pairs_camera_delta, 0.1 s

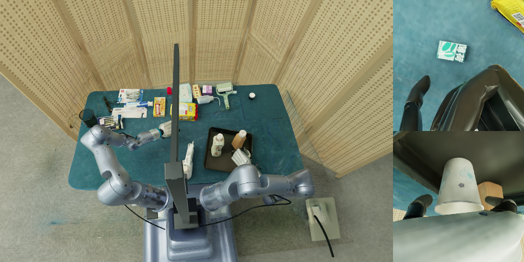R 274 146 1287, 38 -12 92, -81 -52 27, 86, tips 1 76 142, -6 150 146, -16 79 90, -33 76 77, -52 81 73. L -161 14 1352, 2 33 94, 85 -50 16, 81, tips 4 66 151, 12 134 161, 23 70 97, 37 78 83, 50 83 70. Camera 1271, 1 -48 -88

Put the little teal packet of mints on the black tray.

R: position x=+0 y=-1 z=+0 rotation rx=-0.1 ry=+0.0 rz=+0.2 grip=+5 thumb thumb_x=+0 thumb_y=+1 thumb_z=+0 index index_x=+0 index_y=-1 index_z=+0 | L: position x=-8 y=-4 z=+17 rotation rx=+2.2 ry=-1.5 rz=+4.8 grip=-1 thumb thumb_x=+0 thumb_y=+1 thumb_z=-1 index index_x=+0 index_y=-1 index_z=+0
